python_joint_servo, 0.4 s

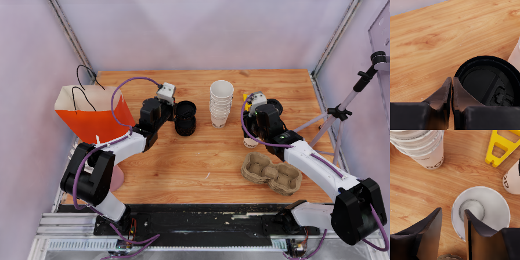R joints 26 72 48 -12 7 5, 336 -163 152, 78 24 -57, 29 -96 0, 26. L joints -23 91 47 30 1 0, 433 119 161, 89 -39 -24, -40 -91 0, 2. Camera -166 22 945, 52 2 -85, 0 -100 -2
right.servo_j([0.458, 1.249, 0.834, -0.201, 0.125, 0.095])
right.gripper.move(0.026)
left.servo_j([-0.397, 1.581, 0.822, 0.522, 0.018, 0.003])
left.gripper.move(0.002)

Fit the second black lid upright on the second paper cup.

right.servo_j([0.462, 1.227, 0.904, -0.307, 0.128, 0.096])
left.gripper.move(0.001)
